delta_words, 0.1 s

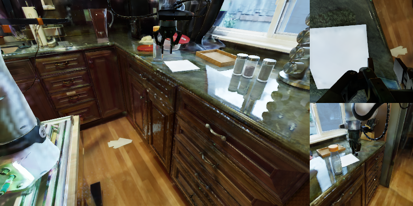R 54 203 770, -3 100 0, -99 -3 -11, 39. Camera 293, -1 55 83, 100 2 0

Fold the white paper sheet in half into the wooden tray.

R right 10 down 15 away 18 ccw 4 tipright 1 open 1
